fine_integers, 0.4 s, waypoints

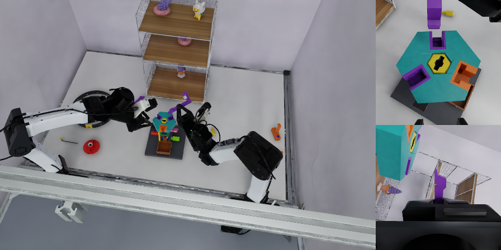R 300 -51 232, 84 54 7, -22 23 95, 12. L 229 68 210, 34 -60 -73, -87 -49 0, 27. Camera -390 -180 1202, 53 7 -84, 15 -99 1
30043,-5114,23205,5622,15945,14320,1202,22925,6798,20969,22581,-13199,9000,2688

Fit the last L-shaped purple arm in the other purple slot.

29981,-5493,20593,5313,16507,13844,0,22925,6797,20971,22570,-13197,9005,2790
